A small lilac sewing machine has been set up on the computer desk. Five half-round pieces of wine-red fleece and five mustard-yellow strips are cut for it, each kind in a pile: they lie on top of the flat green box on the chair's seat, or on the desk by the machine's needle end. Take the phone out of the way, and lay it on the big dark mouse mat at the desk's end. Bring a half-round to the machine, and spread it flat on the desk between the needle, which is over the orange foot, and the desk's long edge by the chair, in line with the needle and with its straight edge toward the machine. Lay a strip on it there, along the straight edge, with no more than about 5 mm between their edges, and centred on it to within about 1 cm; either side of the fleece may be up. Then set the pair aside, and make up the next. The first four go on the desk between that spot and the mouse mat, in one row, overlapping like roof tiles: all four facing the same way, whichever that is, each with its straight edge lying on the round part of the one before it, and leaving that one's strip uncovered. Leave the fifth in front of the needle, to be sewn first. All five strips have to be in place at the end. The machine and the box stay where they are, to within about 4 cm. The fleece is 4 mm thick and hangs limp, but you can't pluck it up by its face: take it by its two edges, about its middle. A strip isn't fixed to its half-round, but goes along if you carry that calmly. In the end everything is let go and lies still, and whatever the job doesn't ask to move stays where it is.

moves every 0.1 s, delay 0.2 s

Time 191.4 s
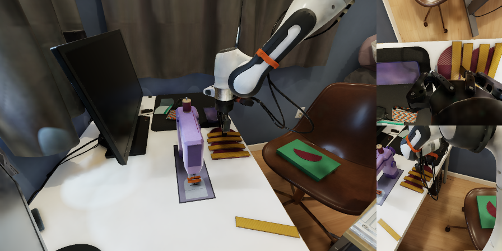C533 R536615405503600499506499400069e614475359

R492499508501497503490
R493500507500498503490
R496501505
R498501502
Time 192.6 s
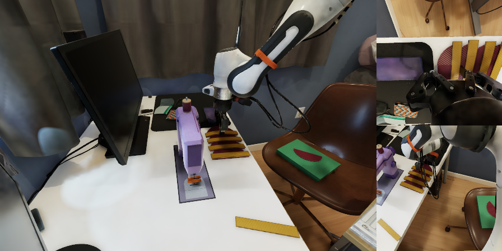C533 R534615407500600500509500400069e614477360

R501499499500500500520
R501498499500500500520
R501487499500500500519
R501476499500500500509
R511465500
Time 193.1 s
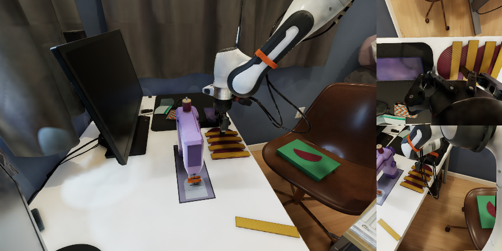C533 R534614407500600500509500400089e614476360

R522456501
R540461499499501498500
R553469497499502497500
R560480495499504497500
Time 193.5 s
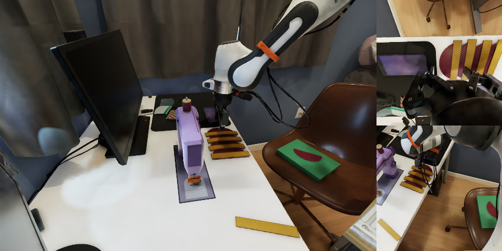C533 R535606410497600501508501400089e618472359

R562487493499504497500
R561492494499505498500
R559494495500505500500
R558496497500506500500
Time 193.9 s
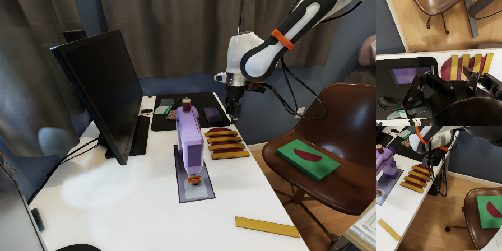C533 R550603411500600500504500400089e625465357

R558497498501506500500
R557500498501506500500
R556502498501505500500
R554506498501505500500
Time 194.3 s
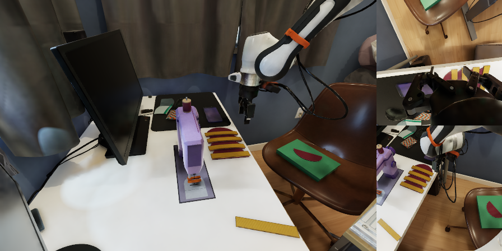C533 R567604413500600499497499400089e631460357

R553508498501505500500
R552511498501506500500
R551512498501506500500
R549514499501506501500
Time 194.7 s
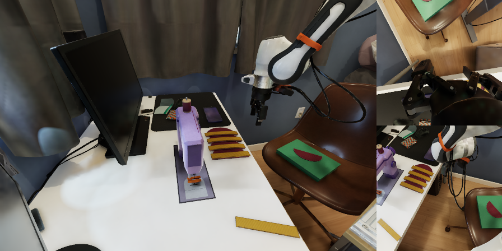C533 R579608414501600499492499400089e635459357

R548516499501506501500
R547519500501505500500
R545522500501505500500
R544524500501505500500
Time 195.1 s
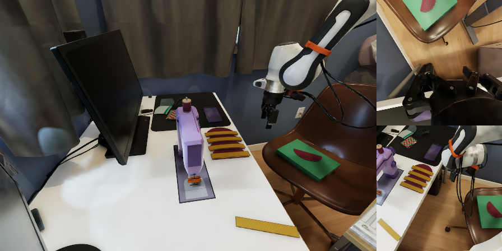C533 R593613416500600499486500401089e637459359

R543526501500506500500
R543527501500506500500
R543527502501505500500
R543527503501505500500
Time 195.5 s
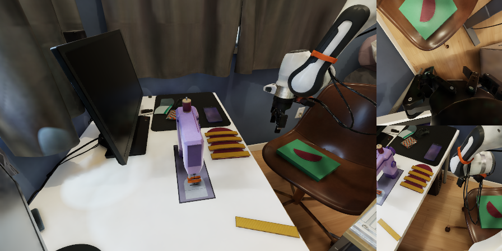C533 R605621417500600499480499402089e640462363

R543527502501505500500
R543527502501505500500
R544527503501505500500
R544527503501505500500
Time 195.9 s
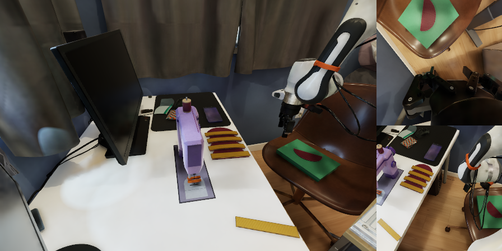C533 R619630418500600499474500404089e643467370

R544527503501505500500
R543527503501505500500
R542527504500505500500
R542528505501505500500
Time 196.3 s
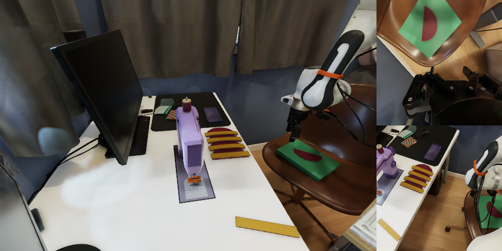C533 R630637419500600499468499405089e647472375

R542528508501505500500
R542529508501505499500
R542530508501505499500
R542530509501505499500
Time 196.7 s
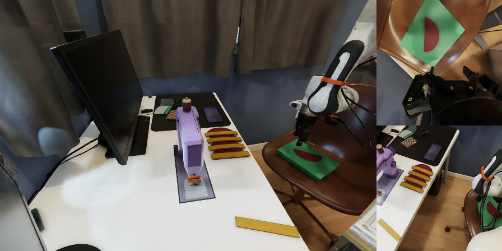C533 R643644420499600499462499407089e653478381

R542530509501504500500
R542531509501504500500
R542531509501504500500
R539535508501503500500
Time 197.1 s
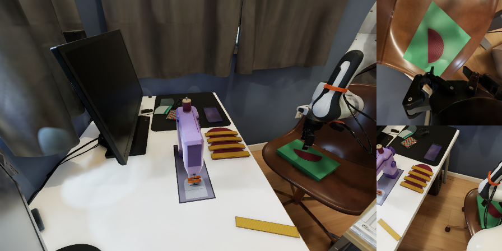C533 R656654421500600499456499410089e660486386

R533535507501502499500
R524529506
R516528505
R510526505
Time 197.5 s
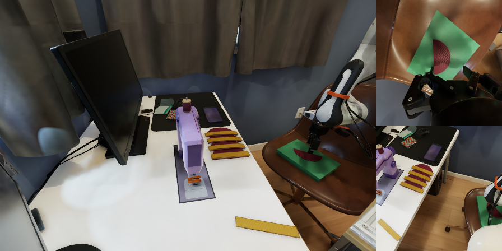C533 R665661422499600499452498412089e666493389

R509523505
R509521505
R509516504
R508513504
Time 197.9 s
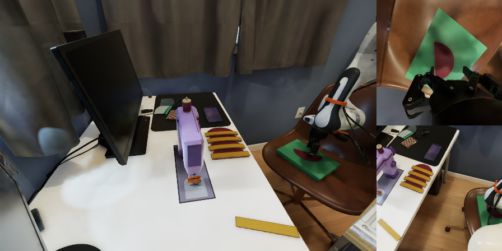C533 R666668423499600499452498412089e667499391

R507512503
R507511503
R507511502
R507512502
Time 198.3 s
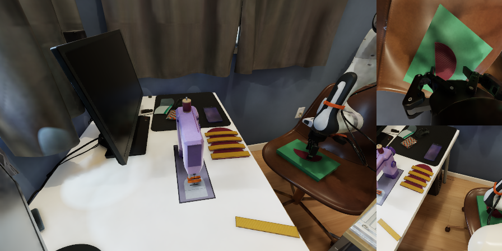C533 R667671423499600499452499412089e667503392

R506510502
R506507502
R506504502
R506502502
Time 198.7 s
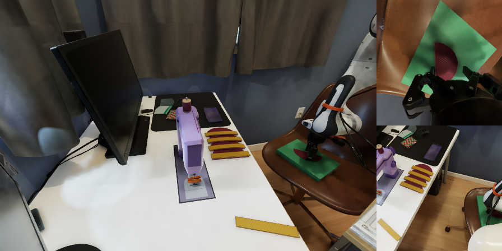C533 R667674423499600499452498412089e667505392

R506501502
R506500501
R504500501
hold
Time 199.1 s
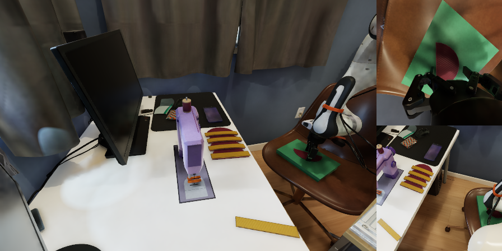C533 R668674424500600499453499412089e668506392

hold
hold
hold
R499500500500501500472
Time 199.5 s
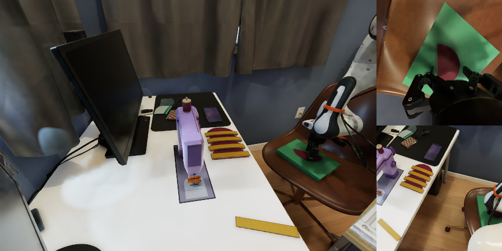C533 R668674424500600500454500411089e668506392

R499500500500501500472
R499500500500501500475
R499500500500501500486
R498501498500501500491
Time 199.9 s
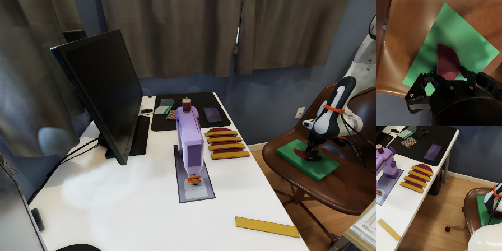C533 R669674424500600500454500411070e668506392

R498501498500501500491
R498501498500501500491
R498501498
R499501498
R499501498
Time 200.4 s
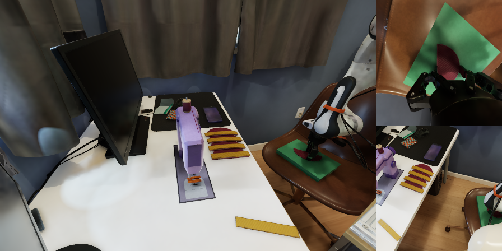C533 R668674424500600500453500412069e668506392

R499501498
R499501498
R499501498
R499501498
R499501498
R499501498
R499501498
R499501498
R499501498
R499490498
R499480498
R498462497
R497444496499498500490
R489428490499494500490
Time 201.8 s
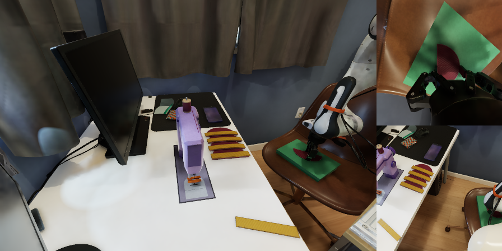C533 R668673424500600500453500412069e667503392

R480417483499489500490
R482433480498491500490
R472438470497487500490
R465443463496483499490
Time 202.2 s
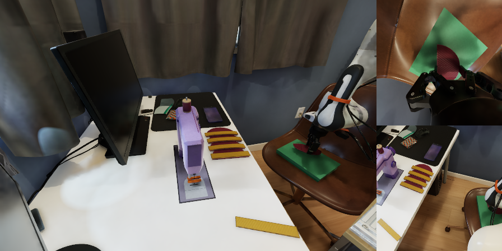C533 R663658424500600503458503409069e664492388

R456443457496478499490
R452441456497476499490
R452438456498475498490
R455437456498475498490
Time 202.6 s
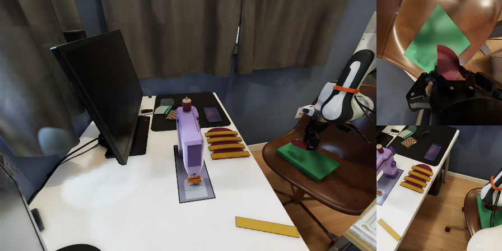C533 R647644414498600502477501403069e655477380

R457437456498474497490
R459438457498474497490
R459438458499474497490
R459439458499474498490
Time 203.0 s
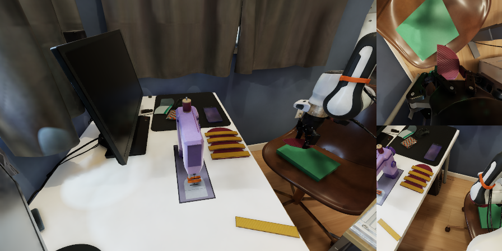C533 R629630403498600501500501400069e648464368

R461440460499474498490
R463442461499474497490
R470447466500474497490
R476452470500475497490
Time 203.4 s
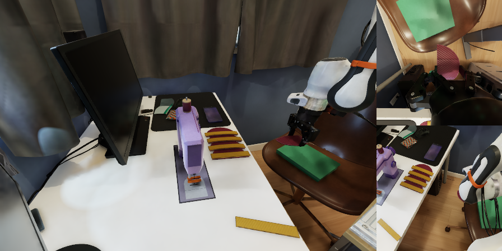C533 R612617391497600500524501403069e646453354

R481458474500475497490
R484463476500476497490
R483467477500475497490
R482470477501475497490
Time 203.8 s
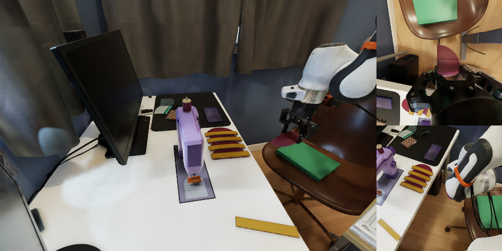C533 R601607384497600500543501410069e646447343

R481473477501475497490
R479475476501475497490
R477478475500475496490
R475480476500475496490
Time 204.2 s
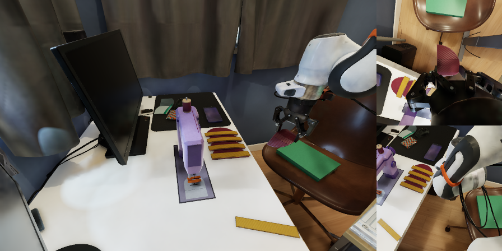C533 R592601376497600500562502422069e645444335

R471482477500475497490
R469484479500475497490
R468487479500475497490
R468490479500475497490
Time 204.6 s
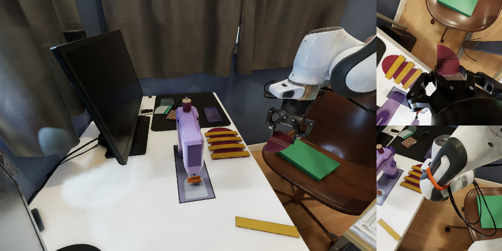C533 R581598368498600501579502438069e644443330

R467493479500474497490
R466497479499474497490
R465499480499474497490
R464500480499474497490
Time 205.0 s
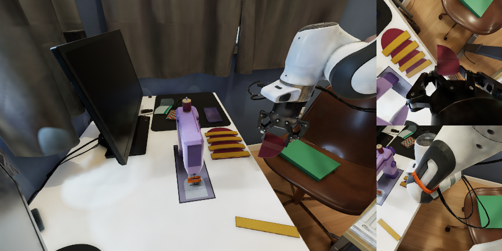C533 R569595359497600501592503460069e641444330

R464501481499474497490
R463501481499474496490
R463501481499474496490
R462500481499474497490
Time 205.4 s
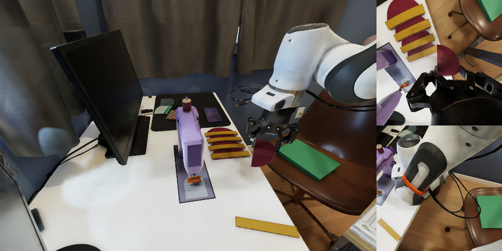C533 R559596352497600501598503480069e637446332

R463506482499476497490
R464512483500478497490
R473524489500482496490
R481532496500486496490
